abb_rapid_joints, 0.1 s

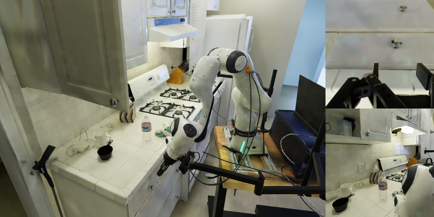R joints 31 28 4 -127 -70 154 118, 474 309 7, 41 -15 -90, 30 95 -2, 60. Camera 339 1113 780, 14 -89 -43, -99 -16 0
MoveAbsJ [31.4,28.0,3.8,-127.0,-70.4,154.5,117.8], vmax, fine, tool0;
g_MoveTo 60.3;

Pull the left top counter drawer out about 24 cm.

MoveAbsJ [36.7,40.1,-0.7,-118.7,-83.3,156.3,133.2], vmax, fine, tool0;
g_MoveTo 59.6;
